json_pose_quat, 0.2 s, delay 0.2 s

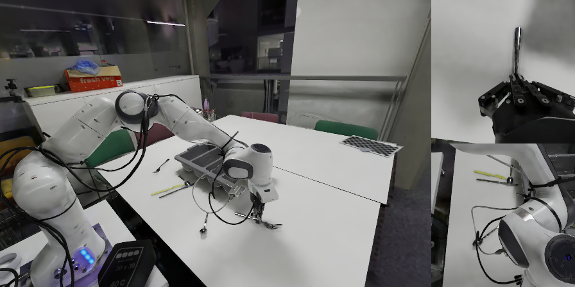R 554 -387 14, -1 -2 -100, 97 24 -1, 8. Camera 51 -684 650, 63 65 -42, 69 -72 -7
{"arm": {"position": [0.554, -0.387, 0.014], "rotation": [0.001, 0.616, 0.788, -0.010], "gripper": 0.008}}

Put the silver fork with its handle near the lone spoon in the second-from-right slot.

{"arm": {"position": [0.554, -0.387, 0.034], "gripper": 0.000}}
